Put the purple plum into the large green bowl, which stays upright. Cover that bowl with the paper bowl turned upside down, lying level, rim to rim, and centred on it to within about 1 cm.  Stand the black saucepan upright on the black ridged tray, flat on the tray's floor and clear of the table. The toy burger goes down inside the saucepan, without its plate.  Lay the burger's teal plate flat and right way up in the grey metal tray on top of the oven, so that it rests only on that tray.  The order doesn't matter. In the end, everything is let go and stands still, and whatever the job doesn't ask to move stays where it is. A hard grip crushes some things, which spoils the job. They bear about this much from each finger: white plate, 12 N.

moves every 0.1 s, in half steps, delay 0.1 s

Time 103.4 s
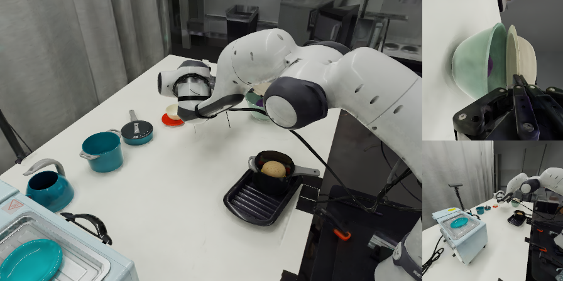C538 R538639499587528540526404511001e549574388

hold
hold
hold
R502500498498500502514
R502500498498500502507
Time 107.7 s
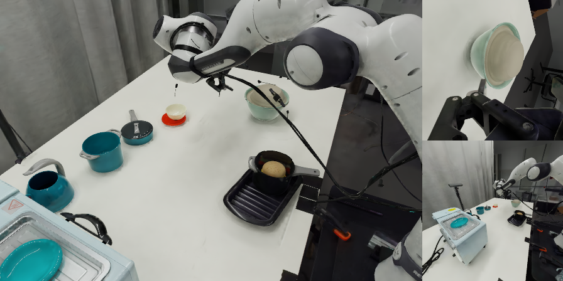C538 R527627494572561532556421526087e557555387

R496502501
R496500501
R497500504
hold
hold
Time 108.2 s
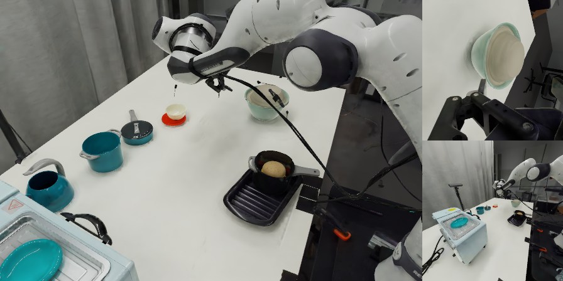C538 R527627494572561533556421525087e556555387

hold
hold
hold
hold
hold
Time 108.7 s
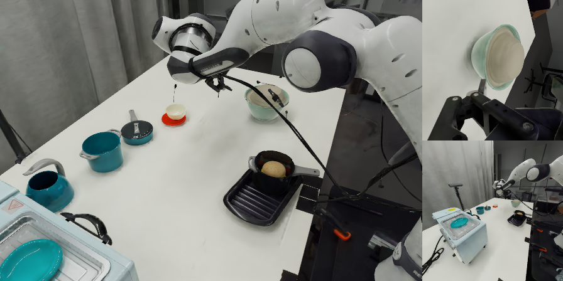C538 R526627494572561533556421524087e556556387

hold
hold
hold
hold
hold
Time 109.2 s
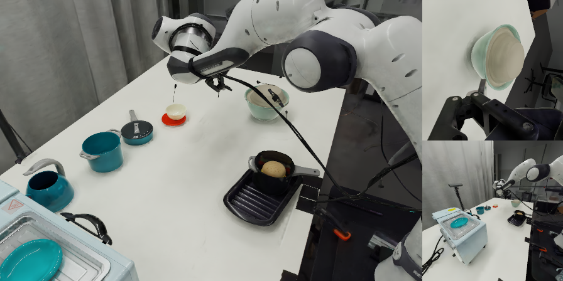C538 R526627494572561533556421524087e556556387

hold
hold
hold
hold
hold
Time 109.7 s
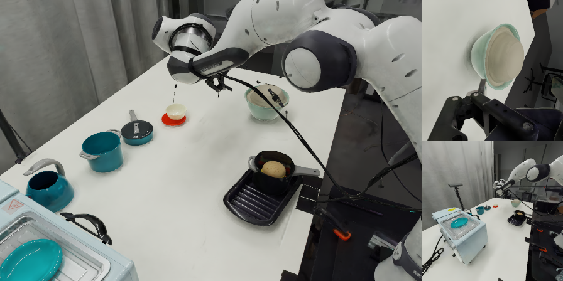C538 R527627494572561533556421524087e556556387

done
